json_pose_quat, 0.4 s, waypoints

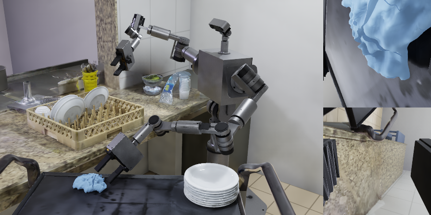R 529 -66 386, 63 67 -39, 27 28 92, 51. L 709 464 98, 79 22 -58, -56 -14 -82, 71. Camera 928 1741 844, -32 -88 -34, -94 34 0
{"right": {"position": [0.529, -0.066, 0.386], "rotation": [0.201, 0.308, 0.775, 0.515], "gripper": 0.051}, "left": {"position": [0.709, 0.464, 0.098], "rotation": [0.369, -0.702, 0.544, -0.276], "gripper": 0.071}}

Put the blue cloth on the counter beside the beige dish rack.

{"right": {"rotation": [0.201, 0.307, 0.775, 0.514], "gripper": 0.052}, "left": {"position": [0.685, 0.436, 0.105], "rotation": [0.368, -0.701, 0.543, -0.279], "gripper": 0.072}}
